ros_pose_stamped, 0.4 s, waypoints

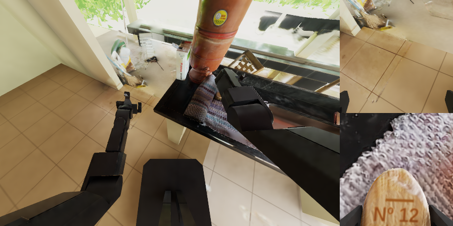R 677 -374 33, 14 -41 -90, -94 -33 1, 63. L 603 290 16, 84 13 -53, 4 -98 -18, 99. Base. Camera 220 24 545, 50 1 -87, 0 -100 -1
right_pose: {position: {x: 0.6772, y: -0.3738, z: 0.0333}, orientation: {x: 0.795, y: -0.565, z: 0.177, w: 0.129}}
right_gripper: {position: 0.0628}
left_pose: {position: {x: 0.6028, y: 0.2901, z: 0.0158}, orientation: {x: -0.875, y: 0.024, z: -0.475, w: 0.087}}
left_gripper: {position: 0.0987}
base: {forward: 0.0000, left: 0.0000, turn_left: 0.000}

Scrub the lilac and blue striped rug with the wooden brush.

right_pose: {position: {x: 0.6716, y: -0.3682, z: 0.0405}, orientation: {x: 0.799, y: -0.567, z: 0.158, w: 0.124}}
right_gripper: {position: 0.0401}
left_pose: {position: {x: 0.6027, y: 0.2904, z: 0.0156}, orientation: {x: -0.876, y: 0.024, z: -0.474, w: 0.087}}
